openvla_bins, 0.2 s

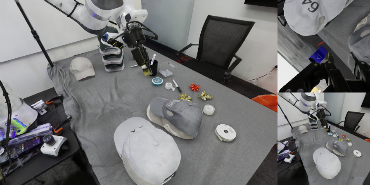R 35 -78 526, 36 93 3, 31 -15 94, 32. Camera 617, -6 -74 -67

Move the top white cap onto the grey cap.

126 150 100 148 156 133 199
